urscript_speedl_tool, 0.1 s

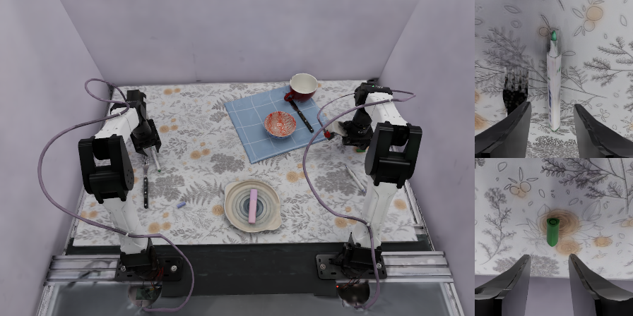R 417 890 592, 1 100 -2, -5 2 100, 31. L -334 893 578, -11 97 23, 92 1 39, 36. Camera 943, -2 86 52, 100 3 0

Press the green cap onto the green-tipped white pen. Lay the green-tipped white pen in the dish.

speedl(in_tool([-0.005, -0.002, 0.003, -0.01, 0.00, 0.03]), a=5) # right
rq_move(171) # right
speedl(in_tool([0.000, 0.000, 0.000, 0.00, 0.00, 0.00]), a=5) # left
rq_move(155) # left
